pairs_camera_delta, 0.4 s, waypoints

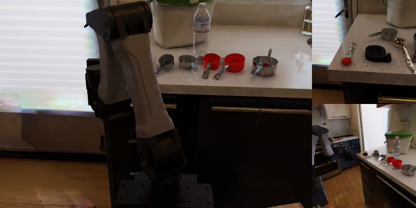R -136 -25 1104, 1 -35 94, 100 -1 -2, 74. Camera 553, 0 -86 -52

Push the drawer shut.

done
